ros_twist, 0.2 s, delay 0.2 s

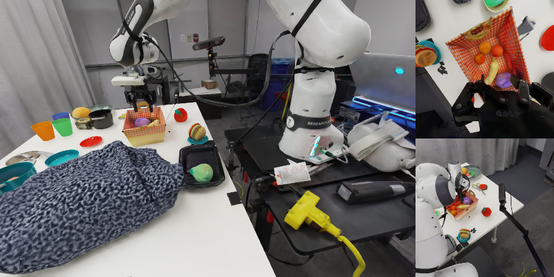R 560 -409 123, 0 -1 -100, 95 -32 1, 75. Camera 412 474 418, -16 -86 -48, -98 20 -3

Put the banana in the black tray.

twist: {linear: {x: 0.001, y: -0.004, z: -0.002}, angular: {x: 0.00, y: 0.00, z: 0.00}}
gripper: {position: 0.075}
